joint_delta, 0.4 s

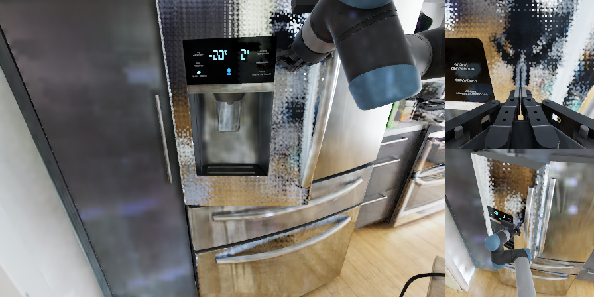R joints -163 -106 121 -165 -121 16, 470 157 455, 86 -27 -43, -29 -96 1, 1. Camera -29 509 507, 86 -26 -43, -31 -95 -4

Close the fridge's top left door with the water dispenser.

R480499498487530480499
